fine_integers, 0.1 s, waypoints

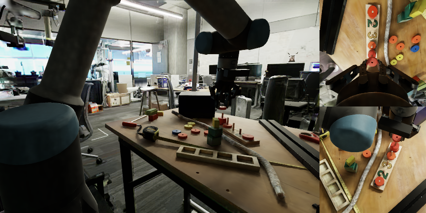R 650 58 104, 5 10 -99, -89 46 0, 33. Camera -1 -319 250, 61 76 -21, 78 -63 -2
64955,5782,10361,-15833,26002,888,3289

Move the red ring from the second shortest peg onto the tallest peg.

64852,5507,10354,-15810,26037,888,73
